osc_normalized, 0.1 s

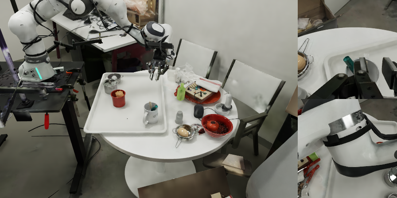R 693 -195 240, -25 -81 -54, -95 32 -4, 25. Camera 644 -1200 828, 2 81 -59, 100 -2 0

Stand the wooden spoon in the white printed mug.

[-0.002, 0.000, -0.002, 0.000, 0.000, 0.000, 0.45]
